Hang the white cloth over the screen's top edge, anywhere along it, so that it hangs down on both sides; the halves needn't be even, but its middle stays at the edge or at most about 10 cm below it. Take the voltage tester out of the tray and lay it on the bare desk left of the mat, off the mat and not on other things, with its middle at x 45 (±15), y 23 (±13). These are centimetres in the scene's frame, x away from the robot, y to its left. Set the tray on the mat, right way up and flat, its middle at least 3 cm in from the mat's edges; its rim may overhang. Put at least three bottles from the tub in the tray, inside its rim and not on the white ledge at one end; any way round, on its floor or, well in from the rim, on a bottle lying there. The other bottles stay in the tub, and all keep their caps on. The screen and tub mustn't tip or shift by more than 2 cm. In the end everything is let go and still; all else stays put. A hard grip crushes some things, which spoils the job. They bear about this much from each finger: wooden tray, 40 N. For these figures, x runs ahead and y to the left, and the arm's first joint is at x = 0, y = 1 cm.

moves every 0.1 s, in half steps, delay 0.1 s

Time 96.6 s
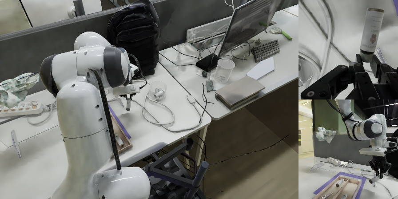C548 R468721450506600507401507486021e460583354

R434502453501464504490
R433500455501464504490
R435500455501464504490
R435502457501464504490
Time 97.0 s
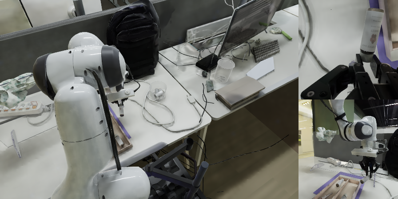C548 R456723441503600504406504466021e459581350

R435502457501464504490
R435502459501464504490
R436510461501462504490
R438518464501460504490
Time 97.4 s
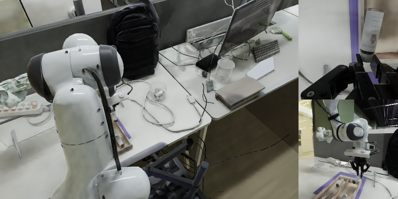C548 R445725431500600501415500447021e458579348

R462512483504472503490
R474524495506484503490
R485534504506494503490
R491534511508498501490
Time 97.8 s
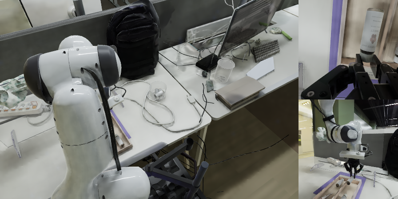C548 R439728426499600499422499437021e457579348

R494542517508500501490
R497544524508502501490
R499542526506502501490
R498540528506504503490
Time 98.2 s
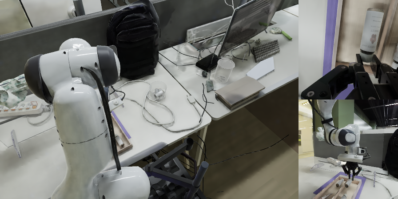C548 R438732424499600499424499435021e456580350

R498532532506504503490
R498528534508504503490
R497528536508504503490
R497528538508504503490
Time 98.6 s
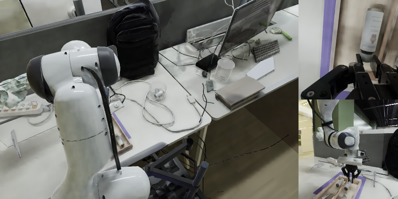C548 R438736423499600499424499435021e456582352

R497528538506504503490
R499524538506504503490
R499518540506504503490
R499514540508504503490
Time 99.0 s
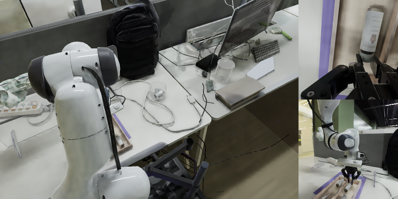C548 R438739422499600499424499435021e455584353

R499512540508504503490
R499510538508504503490
R499510538506504503490
R500510532506504503490
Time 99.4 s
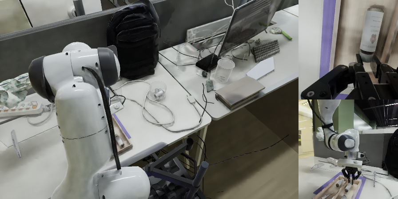C548 R438739425499600501424500435021e455585354

R499510522
R498506512
R497502504
hold
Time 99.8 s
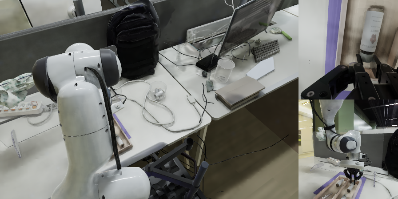C548 R438740428498600502423500436021e456586355

R496498497
R499498496
R499498496
R501498496
R501498496
R501498496
R501498496
R501498496
R501498496498500500514
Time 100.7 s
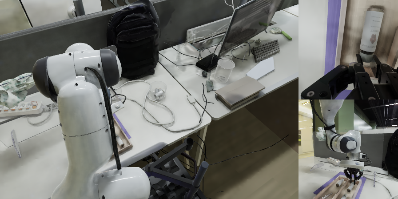C548 R438740428498600503423500436021e456586356

R501498496498500500513
R501498496498500500513
R501498496498500500506
R501498496
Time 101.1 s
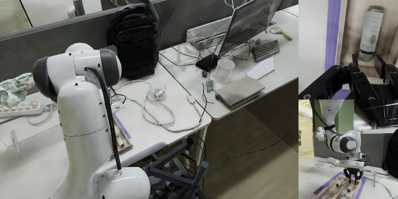C548 R438740428498600503423500436034e456586356

R501498496
R501498496
R501498496
hold
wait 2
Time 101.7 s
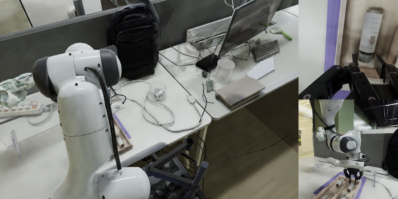C548 R438740427498600502423500436034e456586355

R500458498
R501420496
R502404472500508500500
R505400444500514502500
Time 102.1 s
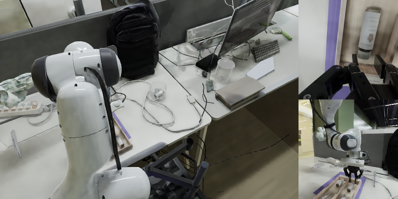C548 R437734428498600501422499437034e456583352

R509430416498520502491
R509460398498522502491
R510482394498524502493
R508494396497524504500
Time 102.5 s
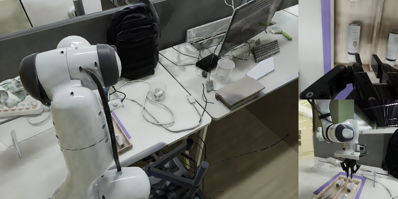C548 R438726416497600499416496446025e458574343

R506496404499524504500
R508496408502524502500
R509494412504526503500
R507492414504526503500
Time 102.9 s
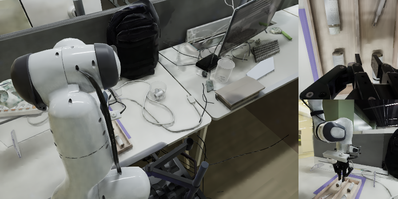C548 R439727403495600496411493455025e459571337

R506490440506518503500
R505490448506516501500
R506490456506514501500
R505490458506514501500
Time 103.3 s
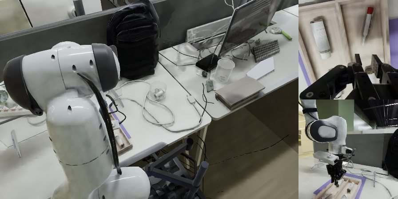C548 R440727391493600495407492465025e459568332

R504492468506512501500
R505492474506510501500
R505492480506510501500
R504492484506508501500
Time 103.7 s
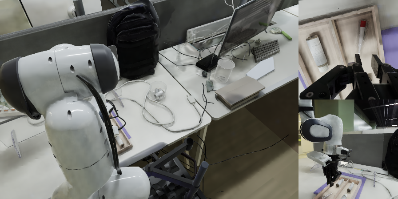C548 R440727385492600494405491470025e459567329

R506492487506508501500
R506492489506506501500
R506492489506506501500
R505492491508506501500
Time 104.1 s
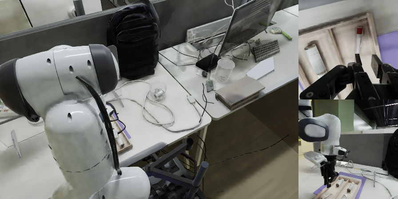C548 R440727382491599494404490474025e459566328

R506492497508504499500
R508492503508502499500
R507494507508500499500
R505494509506500499500
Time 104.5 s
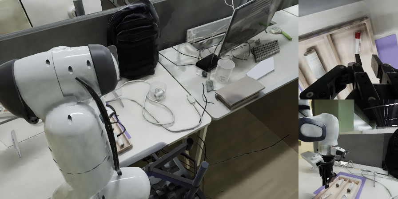C548 R440727380491599495404490476025e460565326

R505494511506500499500
R505494511506500499500
R505494509
R503496504
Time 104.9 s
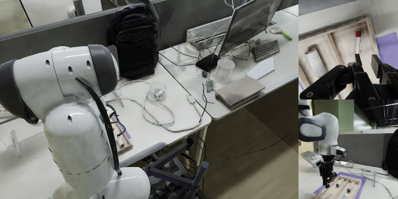C548 R440726381491600496403491476025e460565326

hold
hold
hold
hold
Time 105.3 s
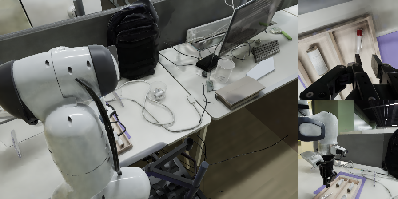C548 R440726381492600497403491476025e460565326

hold
R500522500
R498544500500502500500
R500568498
R500586498
R500586500
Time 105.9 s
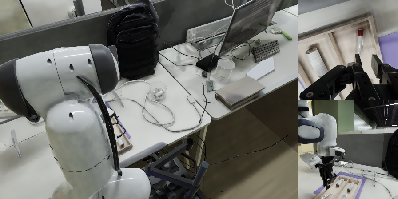C548 R441730380492600499403492476025e459567330

R497578506
R494564511
R492554513
R492542513
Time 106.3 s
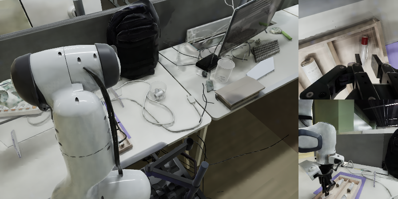C548 R441738380492600498403492477025e459572339

R494532511
R495524509
R497520510
R497518508
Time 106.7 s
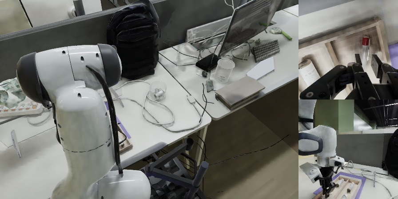C548 R441740380492600498403492477025e459574342

R497518508
R497516506498500502476
R497514506500500500476
R499508504500500500479
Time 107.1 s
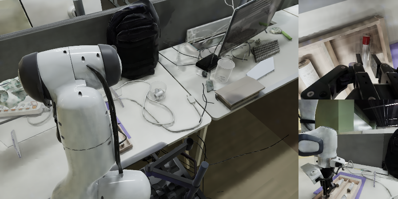C548 R440741381492600498403491477012e459575343

R500504500500500500488
R500502500500500500492
R500502500500500500493
R500502500500500500493
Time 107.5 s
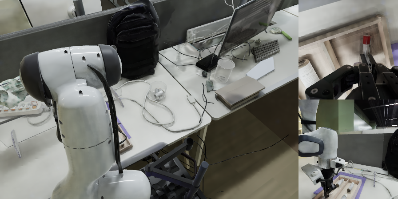C548 R440742381492600498403491477008e458575343

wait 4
R500476500
R500450500
R500426500
R501404496
R499412492
R502430484
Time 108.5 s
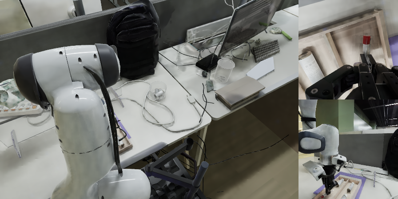C548 R440735384491600499403491476008e458572339

R505452474
R508468471
R510476473
R507478475
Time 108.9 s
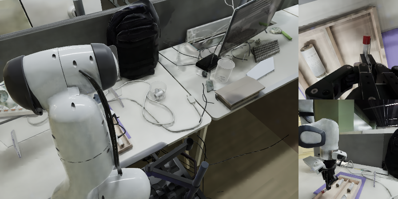C548 R440732383491600498403491476008e458569333

R506476483
R501476492
R498480500
R497488504
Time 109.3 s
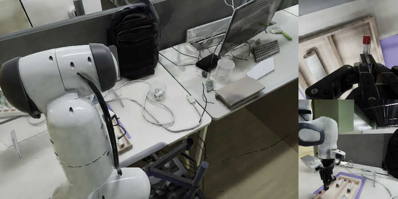C548 R440730380492600497403491477008e458567331

R499496504
R501502504
R501506504
R500506502
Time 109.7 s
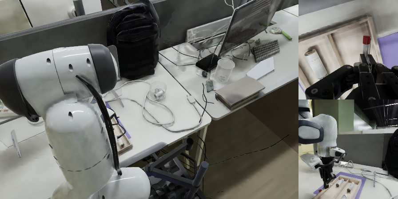C548 R440729380492600498403491477008e459566328

R500506502
R500506502
R500506502
R500506502
R500506502
R499506504
R499506504
R497504506
R497502508
R499500508
